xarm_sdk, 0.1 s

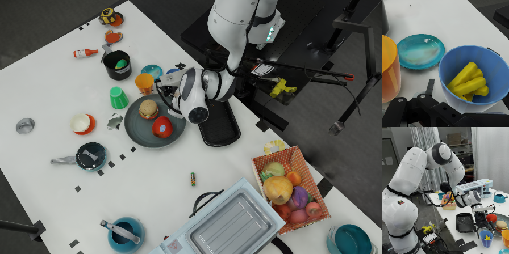R 426 -118 50, -45 -72 -53, -85 52 3, 86. Camera 968 416 1081, -35 -29 -89, -63 77 0
arm.set_servo_cartesian([426.2, -118.2, 49.9, 176.8, -58.1, -118.5])
arm.set_gripper_position(850)

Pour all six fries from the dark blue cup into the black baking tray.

arm.set_servo_cartesian([422.7, -120.7, 47.1, 179.9, -57.0, -121.1])
